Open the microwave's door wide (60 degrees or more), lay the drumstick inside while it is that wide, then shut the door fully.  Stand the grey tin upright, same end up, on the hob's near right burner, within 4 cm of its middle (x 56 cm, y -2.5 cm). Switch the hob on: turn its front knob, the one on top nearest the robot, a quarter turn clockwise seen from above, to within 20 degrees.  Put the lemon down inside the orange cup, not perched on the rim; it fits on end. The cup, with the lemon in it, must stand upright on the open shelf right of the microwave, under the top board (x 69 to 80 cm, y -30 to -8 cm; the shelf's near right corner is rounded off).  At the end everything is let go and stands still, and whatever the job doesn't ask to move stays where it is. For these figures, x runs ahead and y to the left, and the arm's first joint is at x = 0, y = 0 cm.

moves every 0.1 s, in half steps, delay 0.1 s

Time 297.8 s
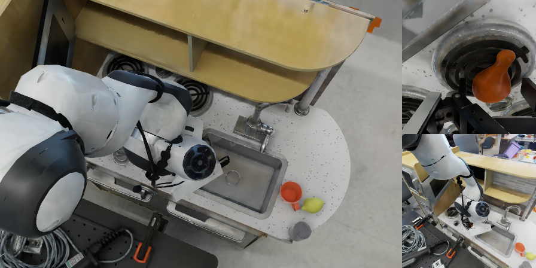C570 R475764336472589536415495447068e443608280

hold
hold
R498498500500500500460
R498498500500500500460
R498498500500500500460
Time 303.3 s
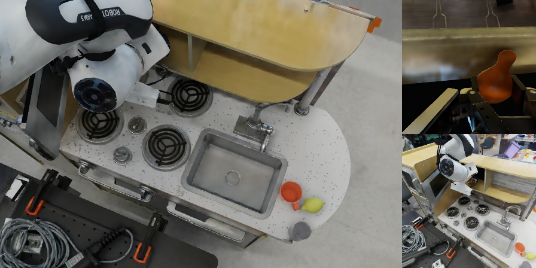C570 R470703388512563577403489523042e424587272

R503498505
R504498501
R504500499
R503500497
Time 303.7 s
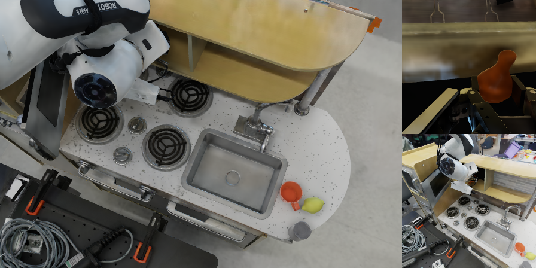C570 R471703389512563577403489524042e424587273

hold
hold
hold
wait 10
R498498500500500500521
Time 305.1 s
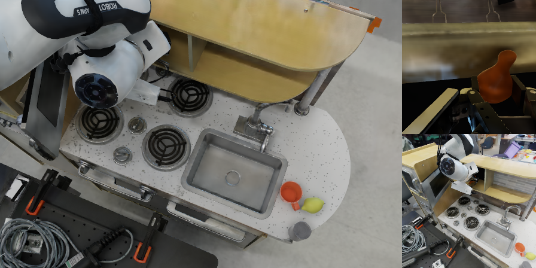C570 R471703389512563576403489524042e424587273

R498498500500500500521
R498498500500500500521
R498498500500500500514
R498498500500500500506
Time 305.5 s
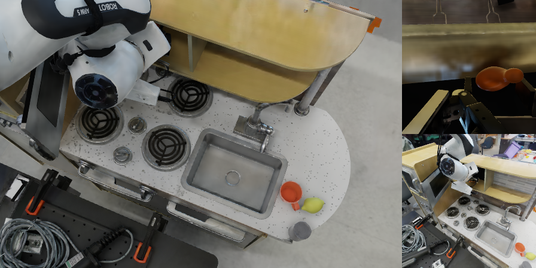C570 R471703388512563576403489524063e424587273

hold
hold
hold
hold
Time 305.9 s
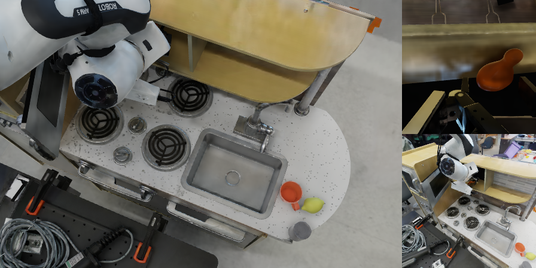C570 R471703388512564576403489524063e423586272

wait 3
R497492481
R495486464
R491476436
R488464417
R488456408
R486432393500504510489
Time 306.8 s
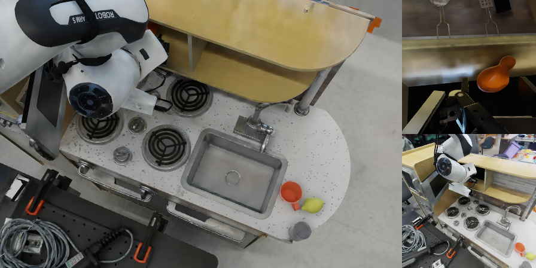C570 R469701379512565575404489525063e423581267

R487412381495508519489
R488398390489512528479
R494412418490510524487
R494418435489512526488
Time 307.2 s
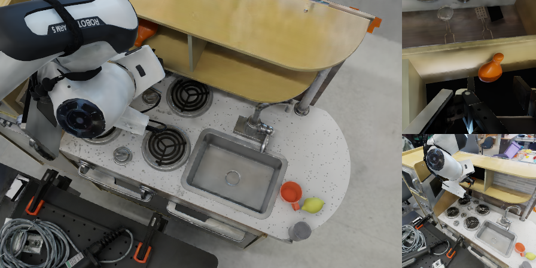C570 R468690365509570571407481530042e422571255

R494440451490512522500
R496450451488514524487
R497454456488514522487
R500448452488514524490
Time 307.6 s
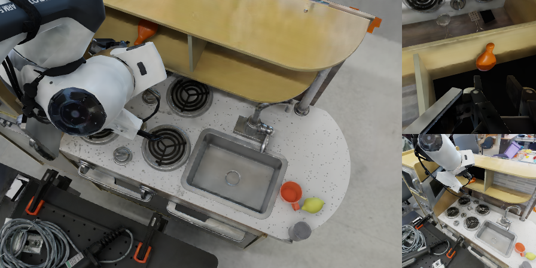C570 R468681359504574567411473536027e422565244

R499450454488514522500
R496444450485516525487
R491452452488514524487
R487442443484518529490
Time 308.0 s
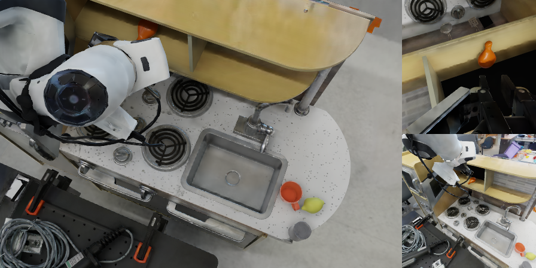C570 R468674354502579561416468544014e420561235

R490454448485516525500
R479448437480520530491
R466442430477524533491
R444448426475526535490
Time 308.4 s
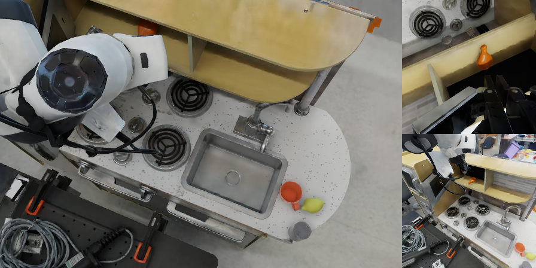C570 R466666348496584554425462554003e418559225

R431456429473526532500
R427468436477524527500
R421482443478522523500
R418492449478522521500
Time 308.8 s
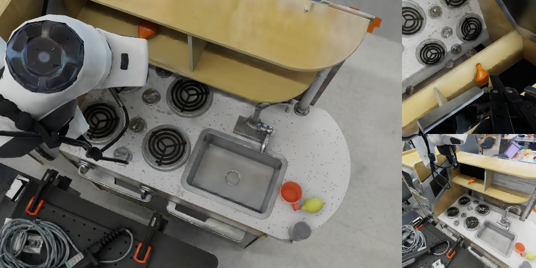C570 R455660340489588546438458566000e413557214

R416498450476522521500
R438500460482516516500
R439498462480516514500
R436498459480518516500
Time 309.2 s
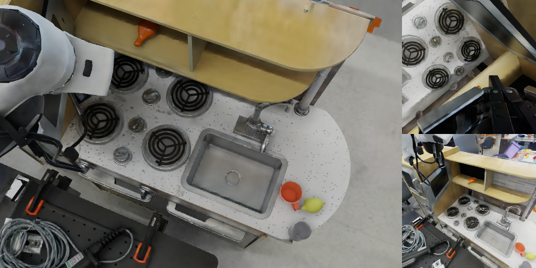C570 R442660335484591539447459574000e410557208

R426496459477520517500
R441496465481518512500
R439494464481518512500
R434496461479520511500
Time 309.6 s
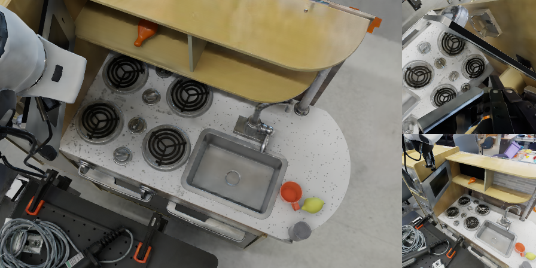C570 R431660331480592533456462581000e407558204

R424496458476520515500
R439496464481516512500
R442512467481516510500
R440530468481518510500
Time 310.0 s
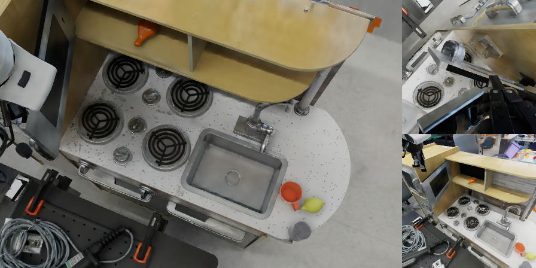C570 R420660326477594526464467587000e404558201

R451532475484514508500
R465546483490510508500
R481556493494508507500
R518556500500508506500
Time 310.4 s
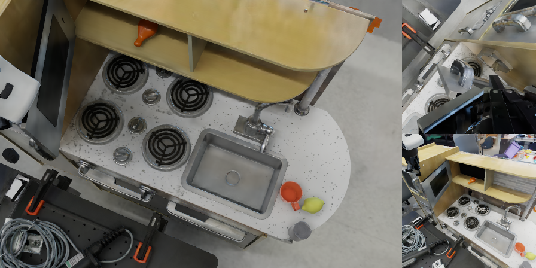C570 R415666322476595521468472590000e404558201

R548554506505510503500
R574536508510508502500
R592520511512508501500
R590508510510508500500
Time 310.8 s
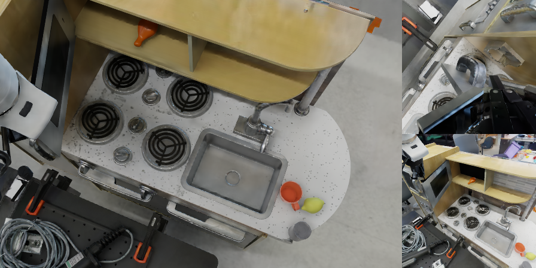C570 R423672322478594526472469591000e405558203

R593504517510508500500
R594504521511506499500
R587506524511506499500
R591506531511506499500
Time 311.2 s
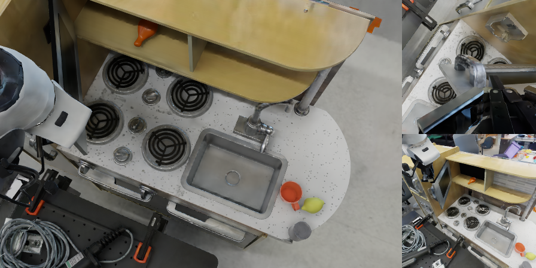C570 R436672322481593532475464590000e407558205

R593504540513508497500
R590504543511506497500
R592504552511506497500
R595504559512508495500
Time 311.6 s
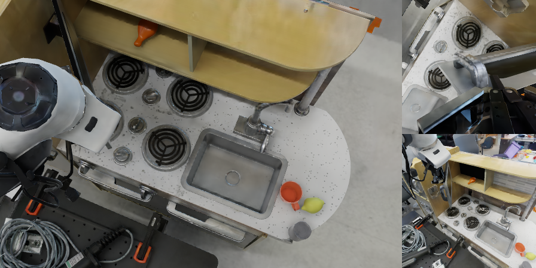C570 R448672325486592538477460589000e410557209

R590504560510508494500
R591506566510508492500
R594506571510508492500
R588506569508508492500
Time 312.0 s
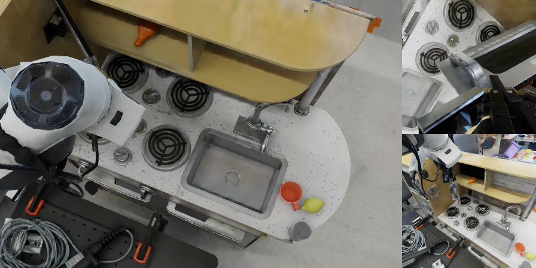C570 R459672331492590543479456587000e414557215

R588506576508508492500
R589506582507508489500
R583506579507508489500
R584508585505508487500
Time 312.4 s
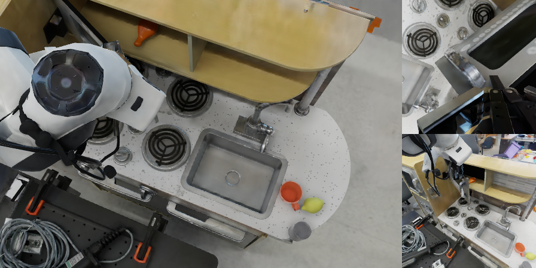C570 R469671340499588547480454586000e418558223

R580510584505508487500
R576510583503510488500
R560510565502508492500
R553510559501508494500
